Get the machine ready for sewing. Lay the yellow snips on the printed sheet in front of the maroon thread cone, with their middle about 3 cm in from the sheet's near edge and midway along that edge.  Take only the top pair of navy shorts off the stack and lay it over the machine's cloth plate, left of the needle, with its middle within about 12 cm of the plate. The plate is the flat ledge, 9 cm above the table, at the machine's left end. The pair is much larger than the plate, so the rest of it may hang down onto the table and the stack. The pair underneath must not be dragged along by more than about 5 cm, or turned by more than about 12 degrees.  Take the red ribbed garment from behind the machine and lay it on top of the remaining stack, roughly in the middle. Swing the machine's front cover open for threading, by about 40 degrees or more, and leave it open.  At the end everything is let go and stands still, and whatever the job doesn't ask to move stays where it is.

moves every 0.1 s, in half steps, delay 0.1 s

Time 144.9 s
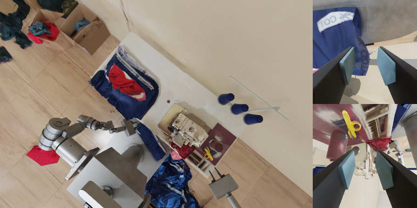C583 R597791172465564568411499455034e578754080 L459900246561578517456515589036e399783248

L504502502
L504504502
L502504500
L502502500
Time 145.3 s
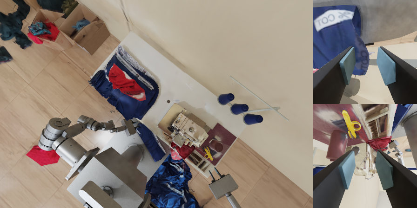C583 R597791172465564568411499455034e578754080 L460901247561578517456515589036e399783246

L504502502
L504502502
L504502502
hold
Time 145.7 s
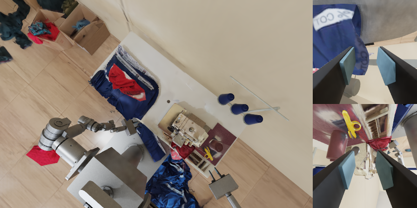C583 R597791172465564568411499455034e578754080 L460901247561578517456515589036e399784244

hold
hold
hold
hold
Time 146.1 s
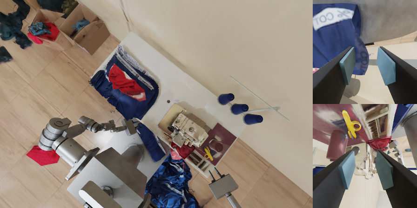C583 R597791172465564568411499455034e578754080 L460901247561578517456515589036e399784244

L500500500500500498488
L500500500500500498488
L500502500500500500482
L500502502500500500486
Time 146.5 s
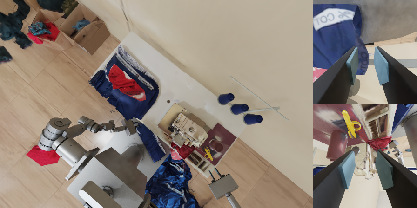C583 R597791172465564568411499455034e578754080 L460902247561577517456515589022e399784243

L502500500500500500482
L502500500500500500486
hold
hold
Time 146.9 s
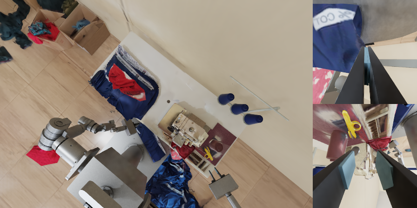C583 R597791172465564568411499455034e578754080 L461902247561577517456515589000e399784243

hold
hold
hold
hold
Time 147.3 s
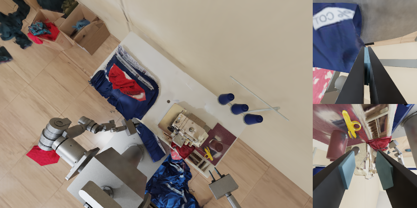C583 R597791172465564568411499455034e578754080 L460902247561577517456515589000e399784242

hold
hold
hold
hold
L490490497500500500540
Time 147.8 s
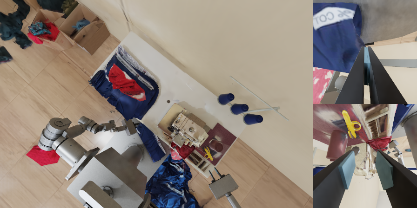C583 R597791172465564568411499455034e578754080 L461902247561577517456515589000e399784244

L482478495500500500540
L474464494498498500540
L472450494500498500540
L482468499490484501534
